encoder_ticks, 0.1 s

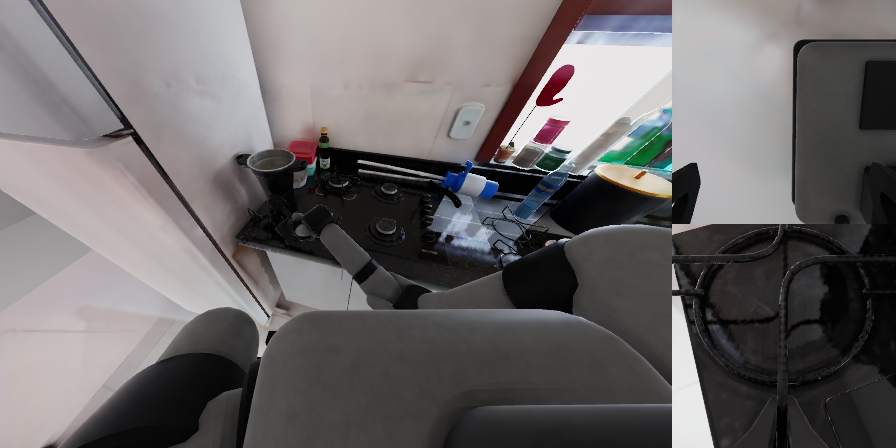R joints -3 -14 -46 -96 -15 62 -16, 503 232 38, 42 60 -68, 82 -58 -1, 5. L joints 48 31 4 -107 14 42 0, 164 265 -324, 18 1 -98, 0 -100 -1, 89. Torso joints 696. Base. Camera 60 61 527, 70 -2 -72, -1 -100 2
2010,1894,1522,954,1882,2751,1862,5,2597,2396,2091,832,2213,2528,2051,89,696,0,0,2048

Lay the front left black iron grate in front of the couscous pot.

2012,1893,1522,962,1880,2738,1863,0,2597,2396,2091,832,2213,2528,2051,89,696,0,0,2048
